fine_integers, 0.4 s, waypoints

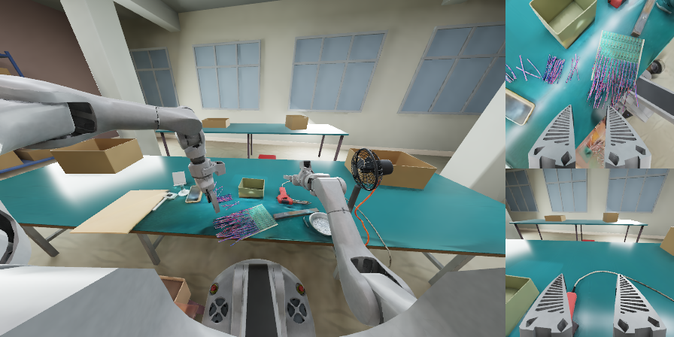R 513 -233 124, 90 0 -44, 0 -100 0, 119. L 274 214 107, 6 -9 -99, -79 -61 1, 79. Base. Camera -244 24 572, 89 0 -46, 0 -100 0
51322,-23328,12381,-26615,81,-16690,11916,27401,21365,10737,27698,-13607,1452,7870,0,0,0

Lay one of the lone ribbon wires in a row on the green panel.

51315,-23330,12387,-26608,81,-16701,11916,27413,21378,10737,27711,-13609,1454,8038,2015,-113,0
